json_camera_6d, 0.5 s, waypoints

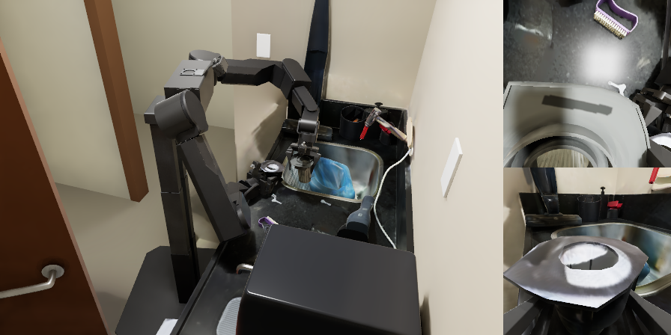R 79 34 1563, 70 -37 61, 71 39 -58, 65. L 188 6 1418, -14 97 21, -96 -18 21, 79. Base. Camera 959, 0 -83 -56
{"right": {"position": [0.079, 0.034, 1.563], "rotation": [0.023, -0.843, -0.537, 0.711, 0.391, -0.584], "gripper": 0.065}, "left": {"position": [0.188, 0.006, 1.418], "rotation": [-0.241, 0.173, -0.955, -0.961, -0.181, 0.210], "gripper": 0.079}, "base": [0.000, 0.000, 0.000]}

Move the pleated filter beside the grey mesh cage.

{"right": {"position": [0.074, 0.031, 1.566], "rotation": [0.038, -0.845, -0.533, 0.724, 0.391, -0.569], "gripper": 0.058}, "left": {"position": [0.191, 0.046, 1.442], "rotation": [-0.224, 0.171, -0.960, -0.964, -0.184, 0.192], "gripper": 0.074}, "base": [0.000, 0.000, 0.000]}
